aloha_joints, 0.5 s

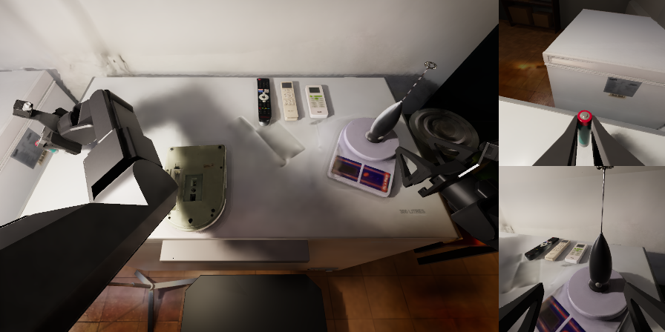R joints 2 71 44 -111 -64 -16 -29, 482 -330 155, 94 33 -9, 32 -95 -4, 83. L joints 42 0 39 50 -1 70 2, 551 530 80, -15 92 -38, 98 18 7, 13. Torso joints 20. Base. Camera 219 22 530, 51 -1 -86, -1 -100 0
[0.739, 0.004, 0.686, 0.870, -0.020, 1.220, 0.042, 0.13, 0.035, 1.244, 0.772, -1.934, -1.113, -0.288, -0.506, 0.83, 0.020, 0.000, 0.000, 0.000]

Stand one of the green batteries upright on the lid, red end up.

[0.715, 0.015, 0.784, 0.775, 0.099, 1.154, 0.490, 0.01, 0.035, 1.244, 0.772, -1.934, -1.113, -0.288, -0.506, 0.84, 0.020, 0.000, 0.000, 0.000]
